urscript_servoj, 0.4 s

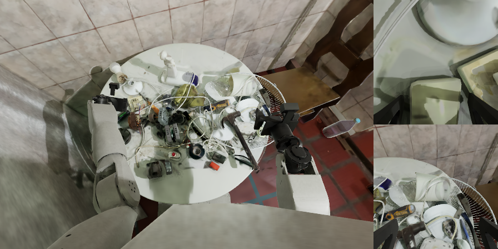R joints 32 -4 -3 125 -4 -27 1, 439 -251 306, 92 0 -40, 0 -100 1, 89. L joints 17 2 29 -53 -43 31 38, 621 408 17, 47 -8 -88, -15 -99 1, 71. Torso joints -135. Base. Head 0 69. Camera 160 58 914, 35 -1 -94, -1 -100 0
servoj([0.5514, -0.0636, -0.0575, 2.1787, -0.0651, -0.4653, 0.0182]) # right
rq_move(3) # right
servoj([0.2955, 0.0272, 0.5056, -0.9333, -0.7421, 0.5364, 0.6718]) # left
rq_move(54) # left
set_torso([-0.135])
set_base([0.000, 0.000, 0.0000])
set_head([0.0000, 1.2060])

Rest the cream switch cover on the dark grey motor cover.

rq_move(1) # right
servoj([0.2956, 0.0310, 0.5048, -0.9284, -0.7451, 0.5364, 0.6712]) # left
rq_move(69) # left
